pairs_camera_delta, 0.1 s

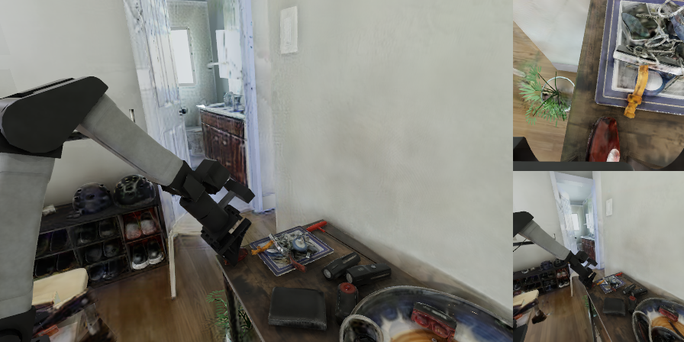R -72 210 671, 50 66 55, 56 23 -79, 55. Camera 438, -6 -94 -33

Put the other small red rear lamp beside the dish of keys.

position x=-1 y=-3 z=-1 rotation rx=+0.0 ry=+0.3 rz=+0.2 grip=-1
